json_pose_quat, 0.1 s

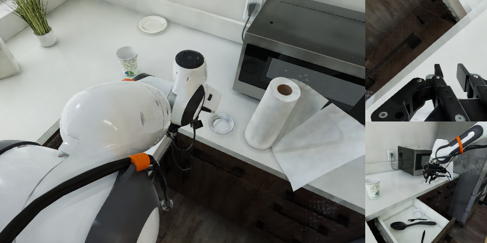R 612 128 71, 18 5 -98, 58 80 15, 27. Camera 149 -121 799, 50 31 -81, 53 -85 0
{"arm": {"position": [0.612, 0.128, 0.071], "rotation": [0.077, 0.312, 0.945, 0.054], "gripper": 0.027}}

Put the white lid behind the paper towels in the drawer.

{"arm": {"position": [0.627, 0.048, 0.088], "rotation": [0.090, 0.401, 0.901, 0.137]}}
